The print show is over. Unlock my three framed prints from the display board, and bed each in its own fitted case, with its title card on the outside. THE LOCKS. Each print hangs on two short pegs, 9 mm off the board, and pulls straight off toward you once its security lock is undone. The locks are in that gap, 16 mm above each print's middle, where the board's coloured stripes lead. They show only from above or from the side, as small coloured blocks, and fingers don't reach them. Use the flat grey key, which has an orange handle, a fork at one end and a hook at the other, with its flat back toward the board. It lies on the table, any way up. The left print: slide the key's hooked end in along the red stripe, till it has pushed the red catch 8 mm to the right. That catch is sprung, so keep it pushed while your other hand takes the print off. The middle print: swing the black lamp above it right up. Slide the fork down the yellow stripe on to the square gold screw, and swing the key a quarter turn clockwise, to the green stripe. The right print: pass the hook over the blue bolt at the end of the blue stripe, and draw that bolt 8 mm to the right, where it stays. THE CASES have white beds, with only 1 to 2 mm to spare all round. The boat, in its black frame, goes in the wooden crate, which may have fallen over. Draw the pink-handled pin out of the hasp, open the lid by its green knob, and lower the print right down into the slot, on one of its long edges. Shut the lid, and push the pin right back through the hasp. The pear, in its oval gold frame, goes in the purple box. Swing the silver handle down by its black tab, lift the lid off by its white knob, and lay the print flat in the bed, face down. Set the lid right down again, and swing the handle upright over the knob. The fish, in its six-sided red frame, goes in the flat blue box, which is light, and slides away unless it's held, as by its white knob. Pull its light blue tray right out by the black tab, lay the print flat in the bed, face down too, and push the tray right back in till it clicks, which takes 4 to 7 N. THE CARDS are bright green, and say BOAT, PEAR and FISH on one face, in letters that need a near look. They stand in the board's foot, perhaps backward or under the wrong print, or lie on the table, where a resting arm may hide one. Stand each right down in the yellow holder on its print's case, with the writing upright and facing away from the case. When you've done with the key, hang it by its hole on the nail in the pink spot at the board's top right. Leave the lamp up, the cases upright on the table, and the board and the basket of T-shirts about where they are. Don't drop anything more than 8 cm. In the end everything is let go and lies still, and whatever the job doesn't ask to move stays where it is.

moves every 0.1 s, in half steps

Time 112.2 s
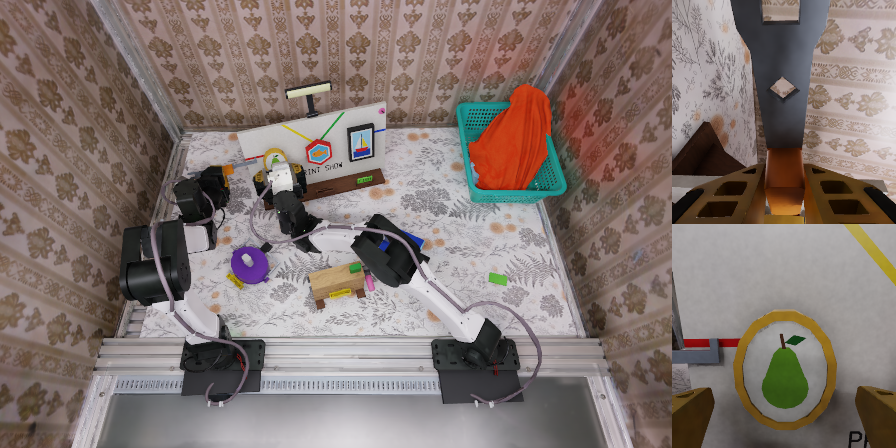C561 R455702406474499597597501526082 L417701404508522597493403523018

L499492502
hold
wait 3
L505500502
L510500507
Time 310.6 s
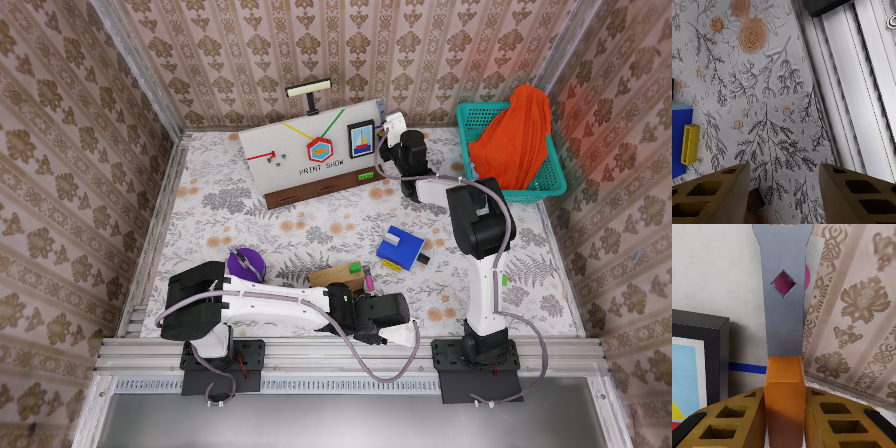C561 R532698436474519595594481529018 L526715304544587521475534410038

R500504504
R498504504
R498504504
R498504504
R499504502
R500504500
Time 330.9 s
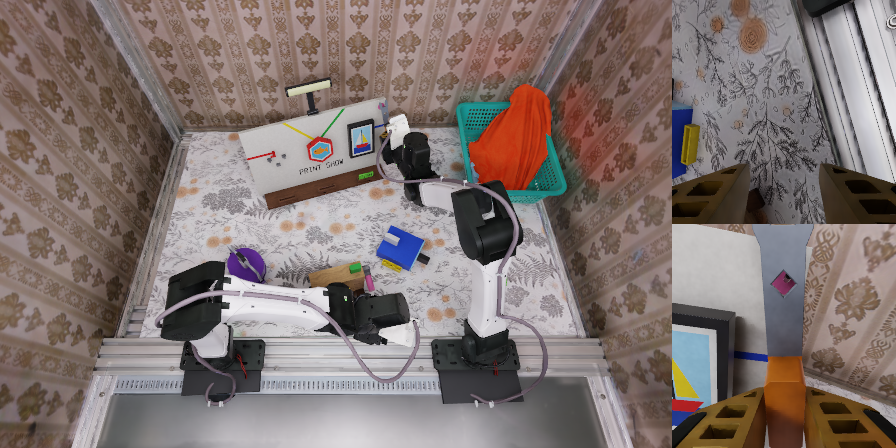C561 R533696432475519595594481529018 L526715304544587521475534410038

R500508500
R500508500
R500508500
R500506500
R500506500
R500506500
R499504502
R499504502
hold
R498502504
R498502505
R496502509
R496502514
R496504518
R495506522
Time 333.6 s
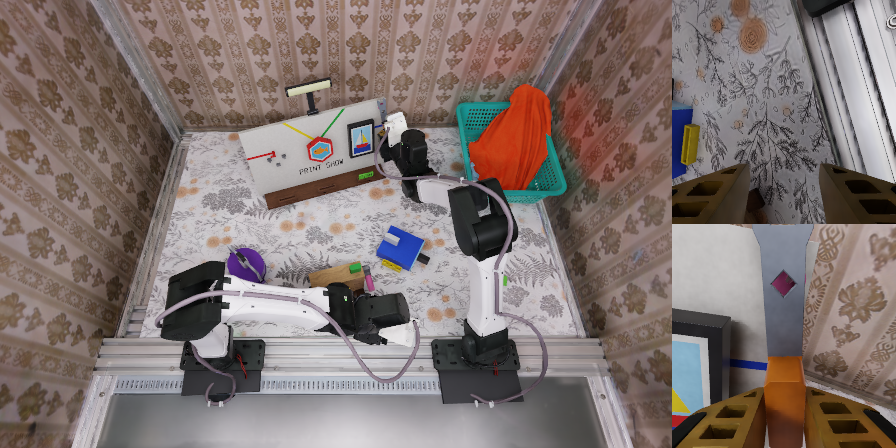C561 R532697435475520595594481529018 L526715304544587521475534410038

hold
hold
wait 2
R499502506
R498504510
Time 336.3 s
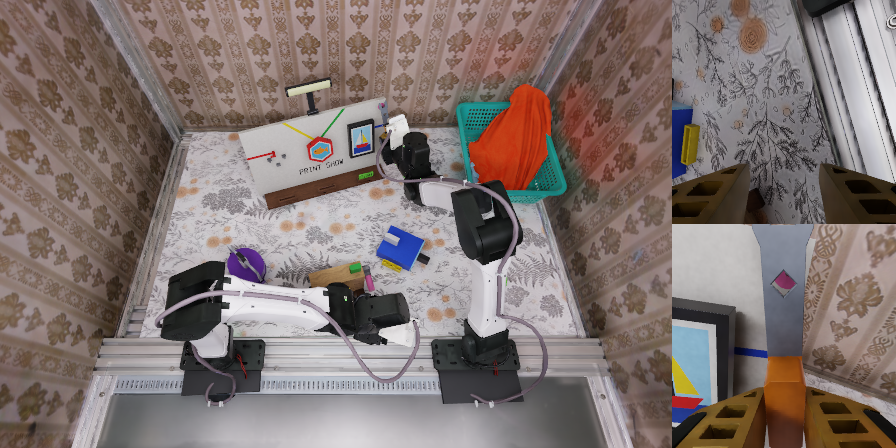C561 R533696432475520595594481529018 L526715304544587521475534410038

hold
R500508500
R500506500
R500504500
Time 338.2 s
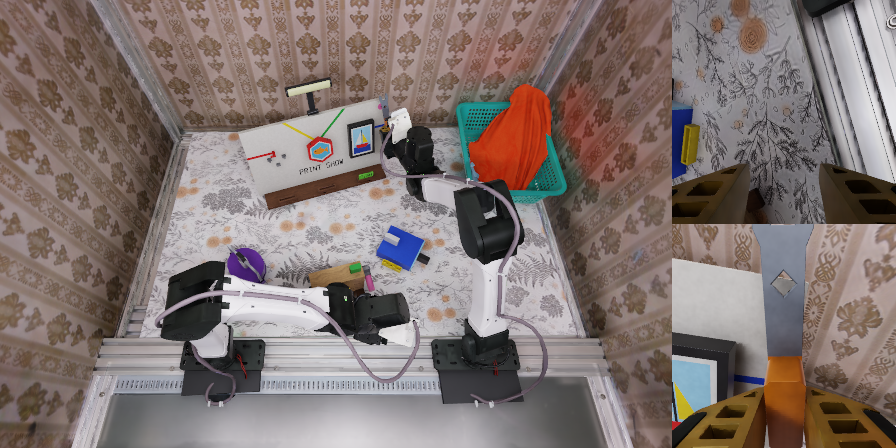C561 R533692434470516594593483532018 L526715304544587521475534410038

R498538519492498494490
R501536513492500494490
R501532513492500494490
R501530513492500494490
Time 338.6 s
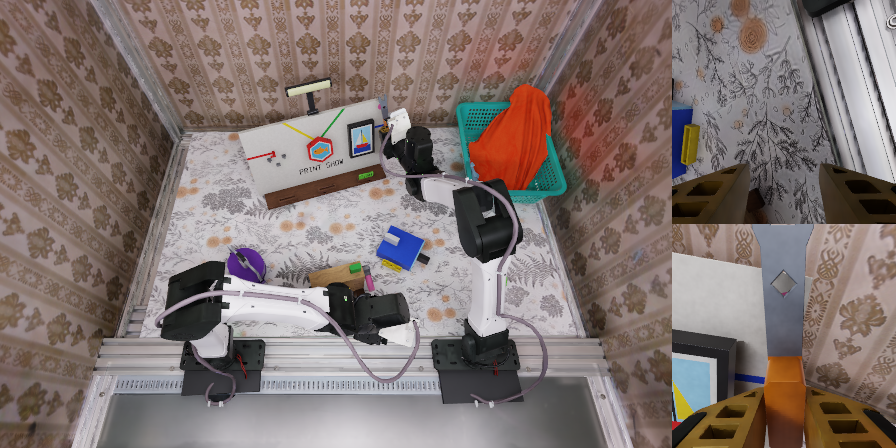C561 R532692435470516594593483533018 L526715304544587521475534410038

R501530513492500494490
R501530512493500495490
R502524505493500495490
R501514503
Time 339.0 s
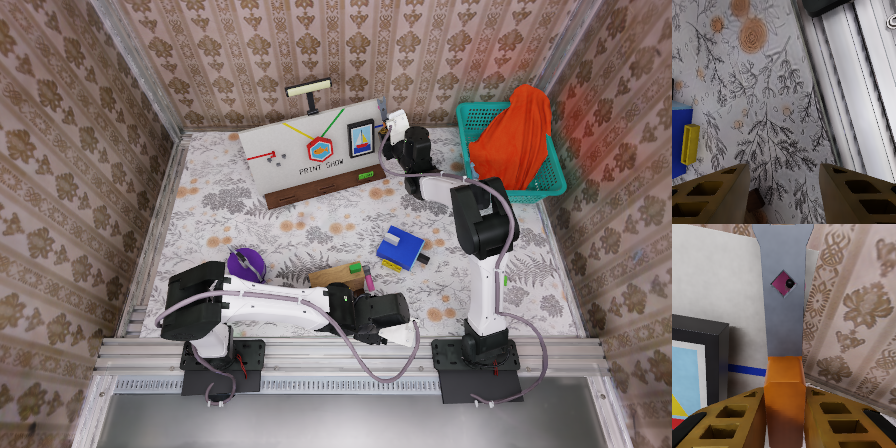C561 R533697436470520593592482533018 L526715304544587521475534410038

hold
R499494502
R500494500
hold
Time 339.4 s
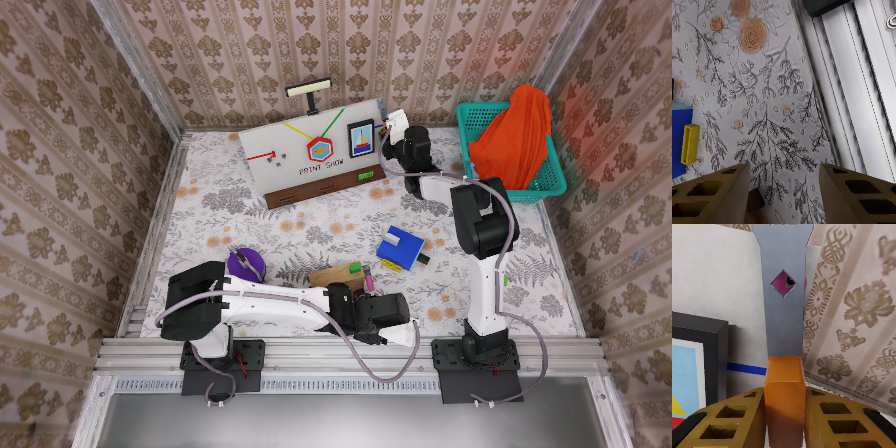C561 R533697436470521593592481534018 L526715304544587521475534410038

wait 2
R502496501
R504496502
R506494501
R504494502
R502494501
R500494500
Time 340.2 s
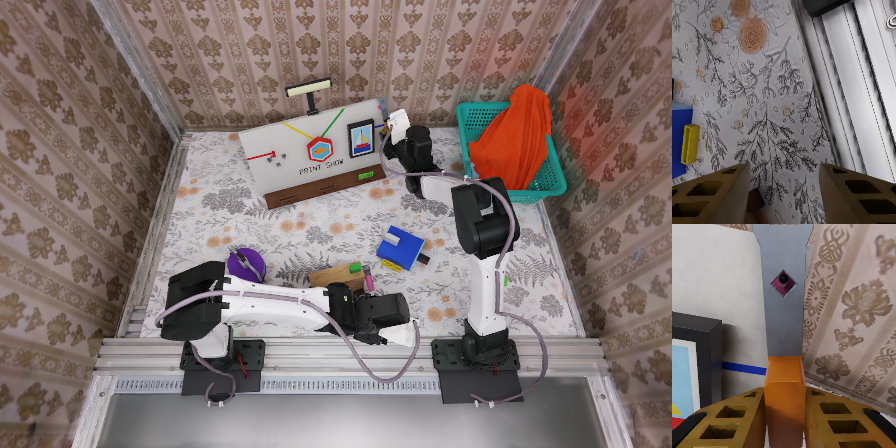C561 R533696437470521593592481533018 L526715304544587521475534410038

R498494499
R498494499
R500494500
R500496500
R500494500
R500494500
R500494500
R500494500
R500494500
R500494500
R500494500
R498492499
R498492499
R498494499
R498492499
R499492497
R498494499
R499492497
R499494497
R499494497
R500494500
R501494498
R501494498
R501494498
R501494498
R501494503
R499496506
R498498510
R496498514
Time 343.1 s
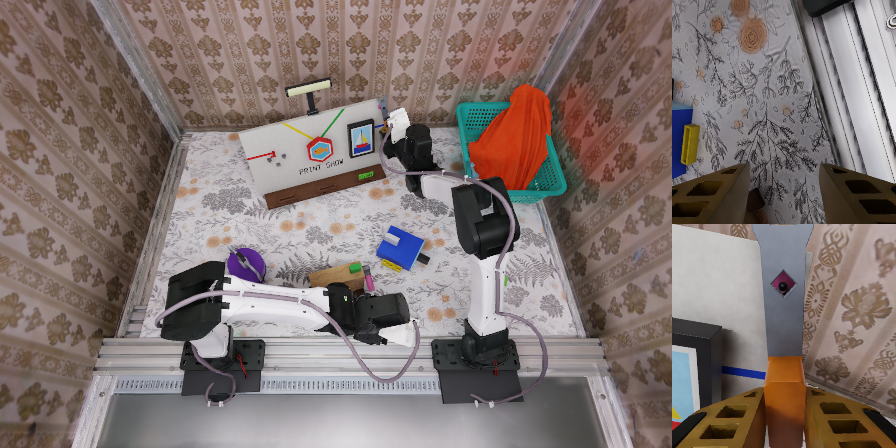C561 R533695437470520593592481533018 L526715304544587521475534410038

R495502511
R499512508
R498520505
R500522504
R498522504
R500522504
R498522504
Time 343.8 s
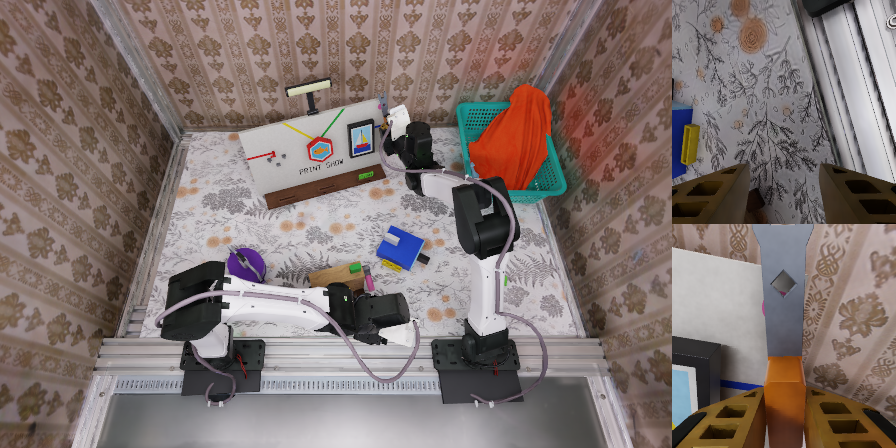C561 R533693438470519594592481533018 L526715304544587521475534410038

R500522504
R498522504
R500524504
R499524502
R501524503
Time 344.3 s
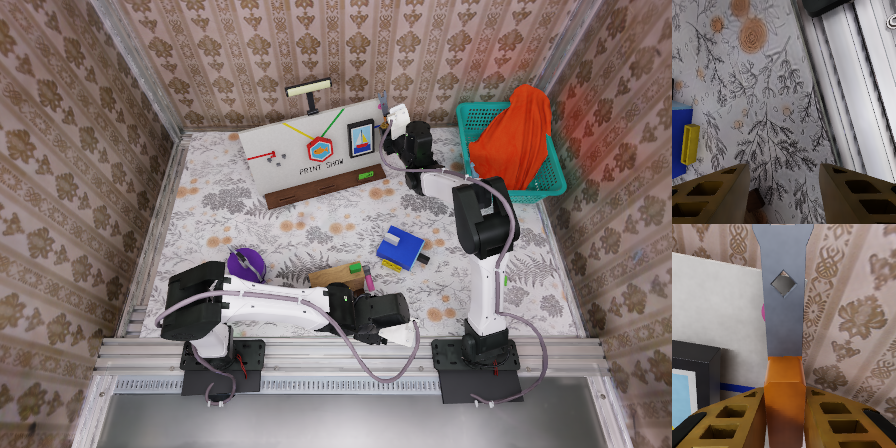C561 R533693438470518594592481533018 L526715304544587521475534410038

R499522502
R501522503
R500522500
R500524500
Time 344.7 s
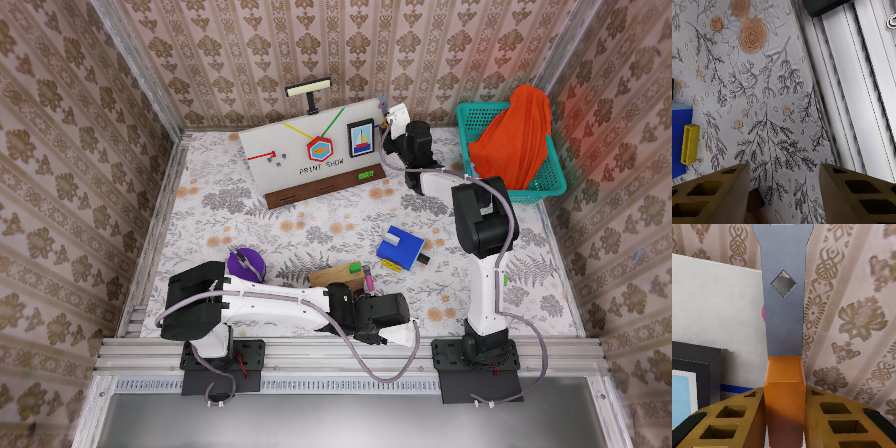C561 R533693439470517594592481533018 L526715304544587521475534410038

R501522498
R503524499
R502526496494500499490
R502530496492500499490
R502534495492500499490
R501538492490500498490
R501542492490500498490
R502546490488500497490
R504546491488500497490
R502546490488500497490
R502546490488500497490
R502546490488500497490
R502546490488500497490
R503546488488500497490
R503546488488500497490
R505546489488500497490
R503546488488500497490
R503546488488500497490
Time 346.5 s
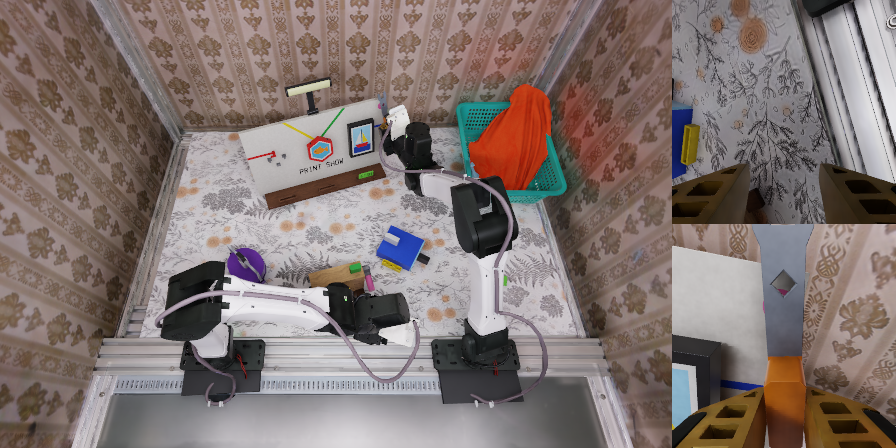C561 R533695438470518594592481533018 L526715304544587521475534410038

R502538490490500498490
R502518495494500499490
R502510495
R501510494
R500510496
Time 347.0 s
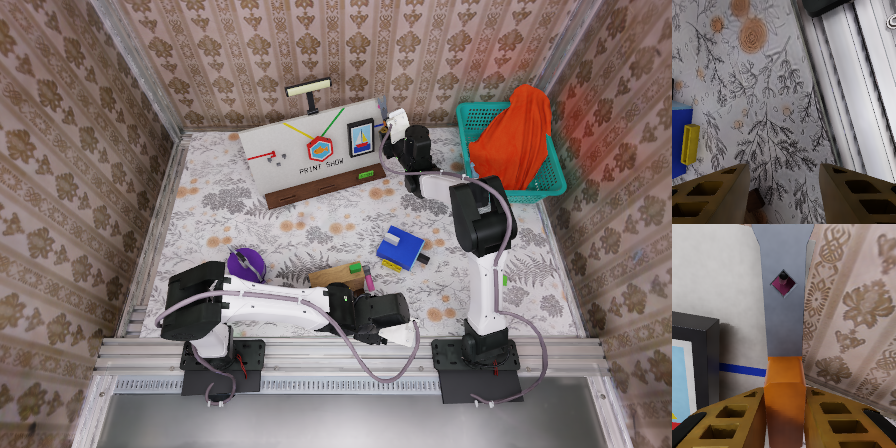C561 R533697438470520593592481533018 L526715304544587521475534410038

R500508496
R502508496
R502508496
R500508496
R500508496
R500504496
R502504496
R501504498
hold
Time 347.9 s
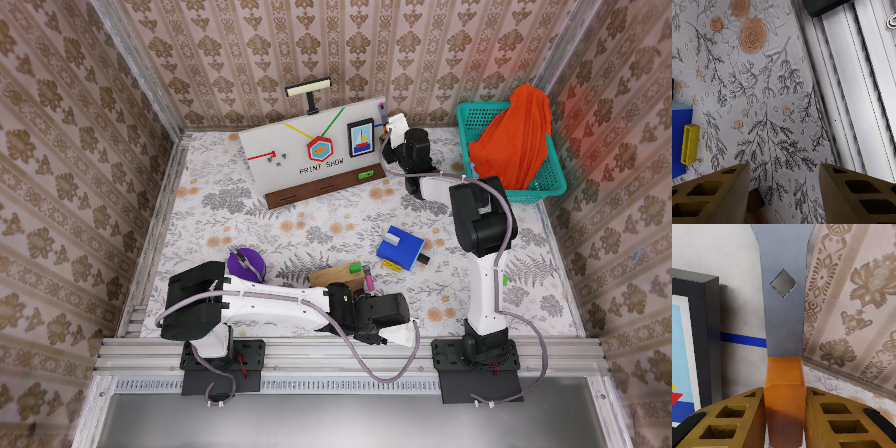C561 R534703436471528592592482534018 L526715304544587521475534410038

R496470509508500501490
R492452514518500504490
R493440516522500505490
R492438518524500506490
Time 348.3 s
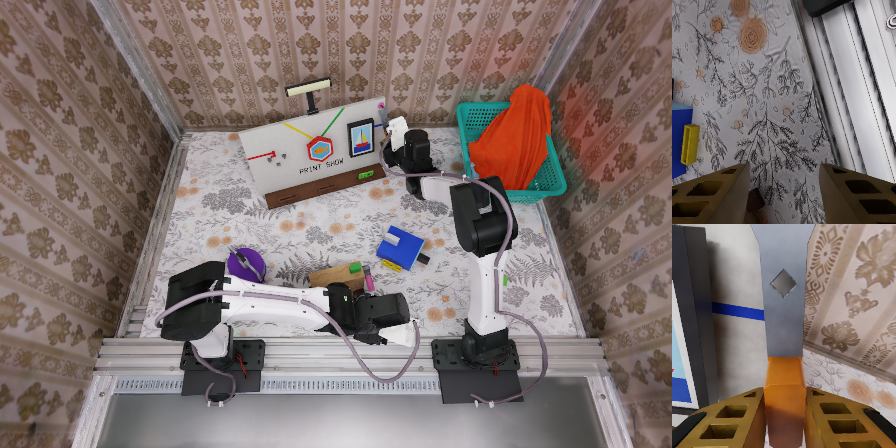C561 R535706435472532590592483535018 L526715304544587521475534410038

R500500500500500500490
hold
hold
hold
R499496502
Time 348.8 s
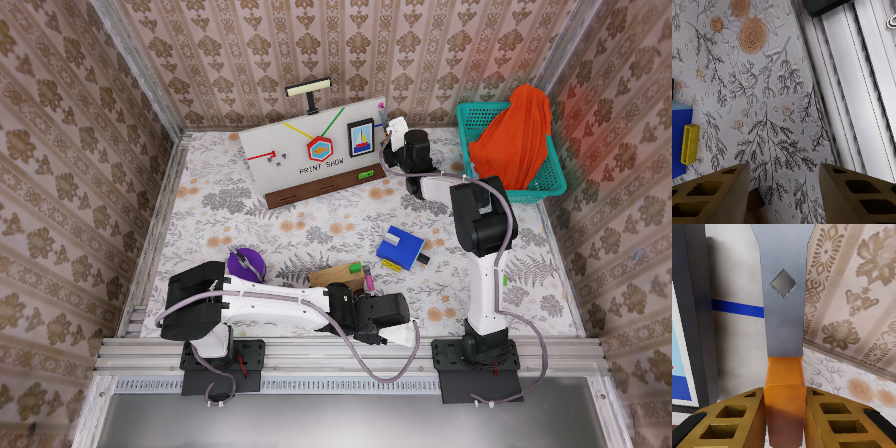C561 R535707435472533590592483535018 L526715304544587521475534410038

R499496502
R502494495
R505492485
R506492476
R509490469
R508464477508500501490
R502430490515500505490
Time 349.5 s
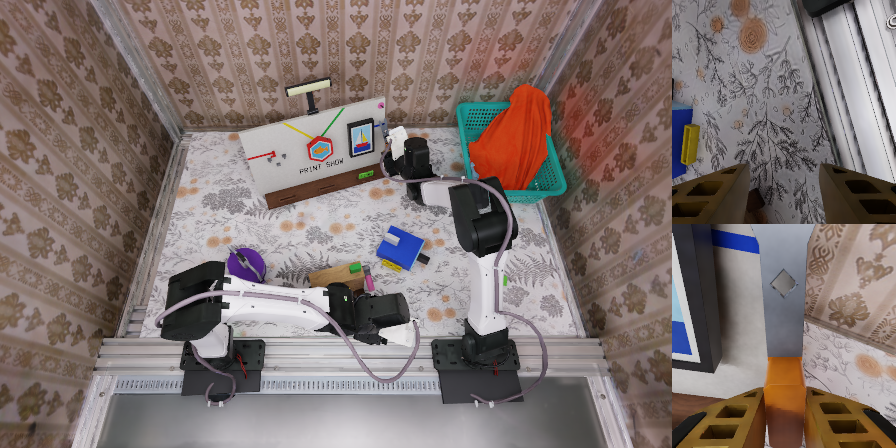C561 R536714431473539588592483536018 L526715304544587521475534410038

R499400502524500506490
R498390505525500507490
R496388509525500507490
R495388511525500507490
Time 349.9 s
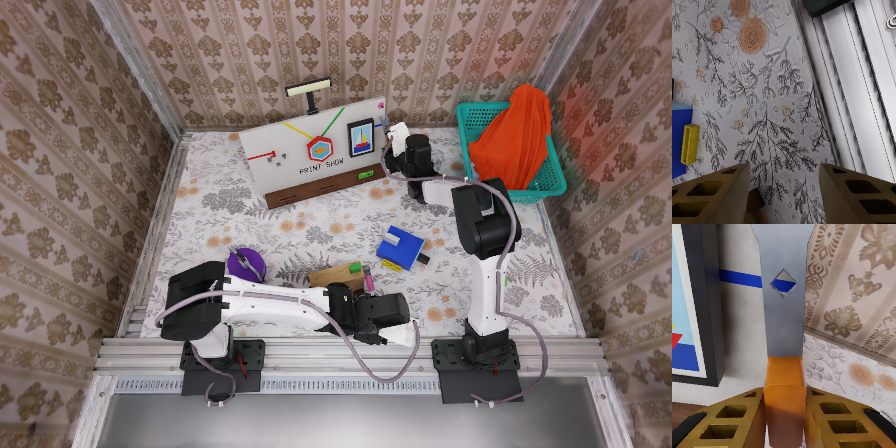C561 R536709432472536589592483536018 L526715304544587521475534410038

R494384515525500507490
R492378518528500506490
R491386520525500507490
R489402519522500505490
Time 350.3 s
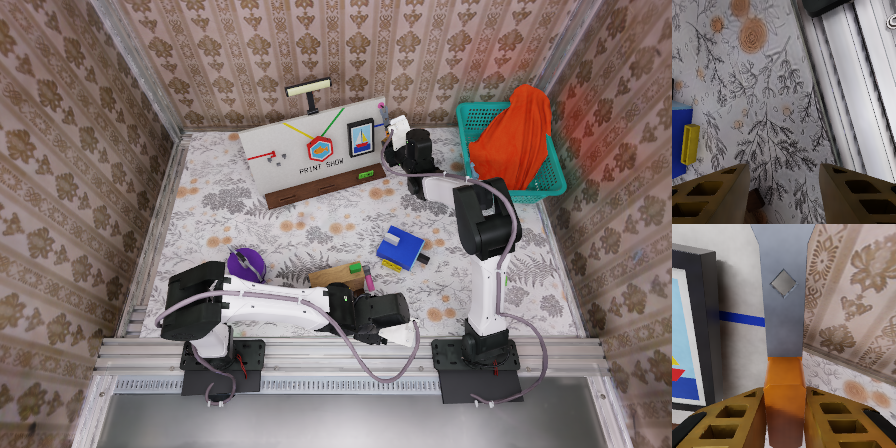C561 R535703434472531591592483535018 L526715304544587521475534410038

R490418517518500504490
R491432516516500503490
R492446514512500503490
R492458514510500502490
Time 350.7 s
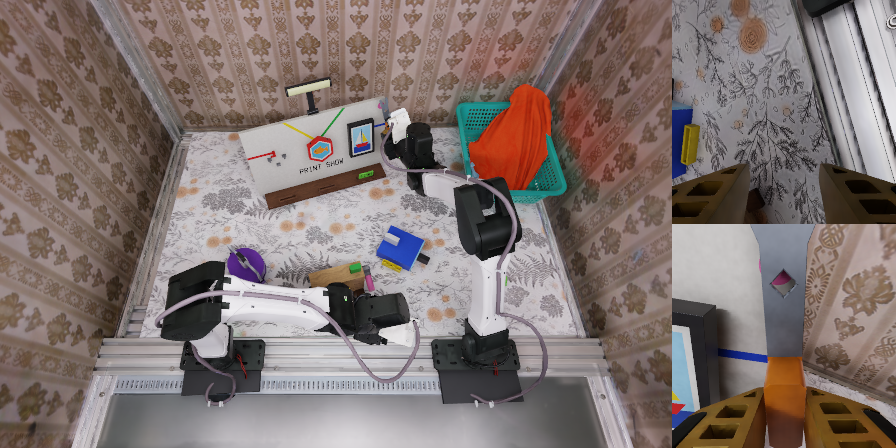C561 R534697437471526592592482534018 L526715304544587521475534410038

R492466512508500501490
R494474508506500501490
R496484505
R494486504
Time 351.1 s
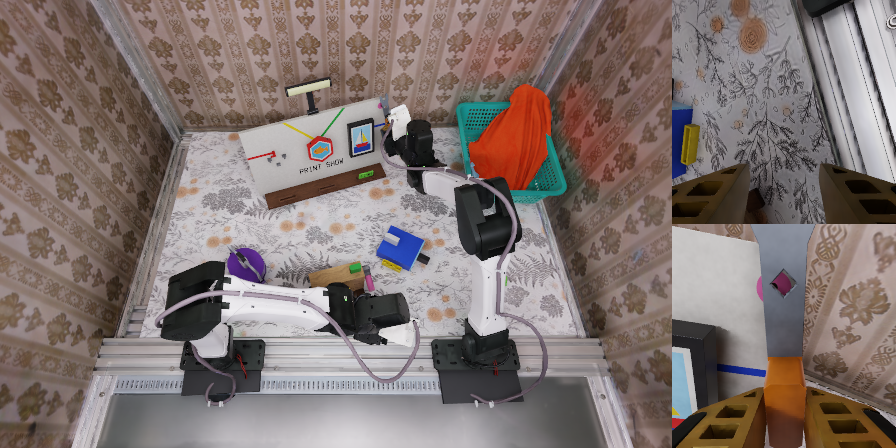C561 R534695437471525593592482534018 L526715304544587521475534410038

R494486504
R496486505
R497488503
R499494502
hold
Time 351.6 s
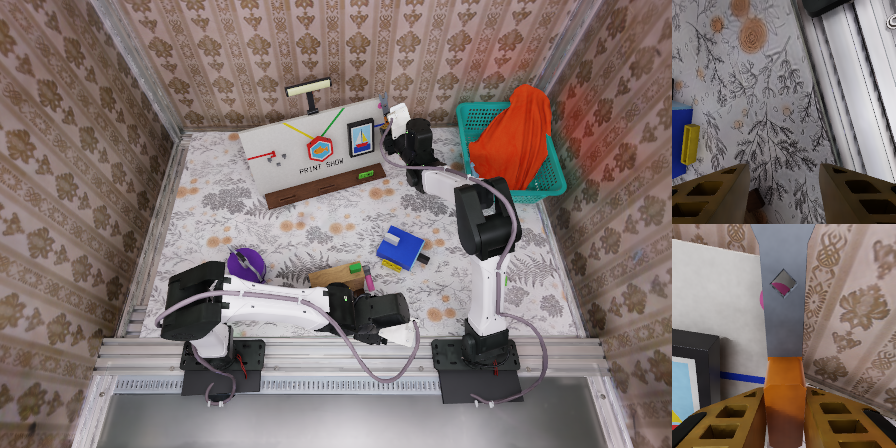C561 R533694438471524593592482534018 L526715304544587521475534410038

hold
R497500501
hold
R497502503
R497504503
R499506502
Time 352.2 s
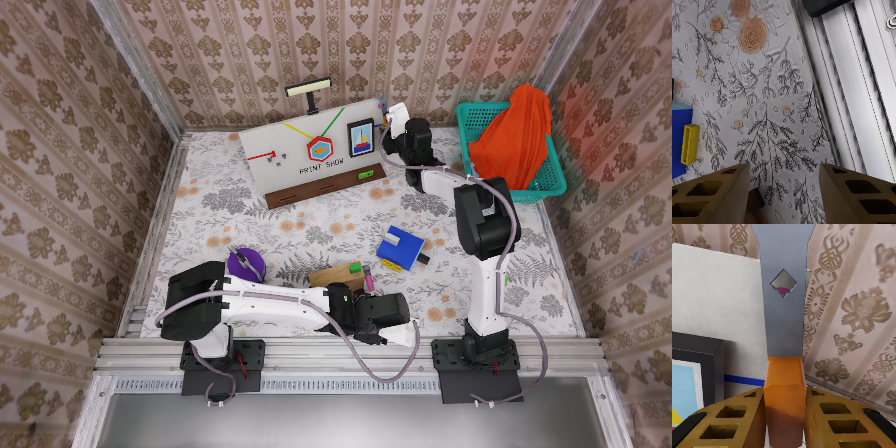C561 R533693438470523593592482534018 L526715304544587521475534410038

R501508503
R501508503
R501508503
R501506503
